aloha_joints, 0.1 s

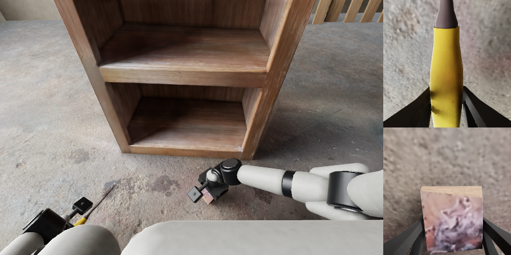R joints -23 18 -66 -74 -53 15 -60, 417 -24 38, 0 1 -100, 79 61 0, 60. L joints 52 66 29 -126 8 58 -28, 240 460 80, 10 20 -98, -45 -86 -22, 33. Torso joints 54. Base. Camera 64 58 770, 70 0 -71, 0 -100 0
[0.904, 1.145, 0.501, -2.192, 0.140, 1.017, -0.491, 0.37, -0.407, 0.317, -1.160, -1.293, -0.917, 0.255, -1.045, 0.67, 0.054, 0.000, 0.000, 0.000]

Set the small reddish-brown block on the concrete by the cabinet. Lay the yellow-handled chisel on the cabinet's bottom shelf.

[0.894, 1.194, 0.459, -2.240, 0.129, 1.021, -0.496, 0.00, -0.417, 0.368, -1.175, -1.368, -0.894, 0.303, -1.048, 0.21, 0.054, 0.000, 0.000, 0.000]
